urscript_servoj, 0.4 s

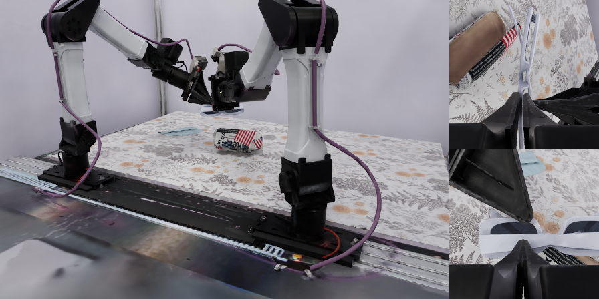R joints 48 97 50 35 -2 0, 326 69 161, 63 75 -20, 77 -64 -1, 0. L joints -12 91 57 -2 43 -27, 357 103 164, 44 -79 -42, -36 -59 73, 4. Camera -578 -427 383, 84 43 -33, 46 -89 0
servoj([0.8365, 1.7005, 0.8789, 0.6159, -0.0384, 0.0073]) # right
rq_move(255) # right
servoj([-0.2084, 1.5853, 0.9875, -0.0429, 0.7559, -0.4627]) # left
rq_move(243) # left

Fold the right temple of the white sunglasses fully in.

servoj([0.8368, 1.7118, 0.8932, 0.6065, -0.0355, -0.0030]) # right
rq_move(254) # right
servoj([-0.2086, 1.5861, 0.9942, -0.0562, 0.7844, -0.4561]) # left
rq_move(255) # left
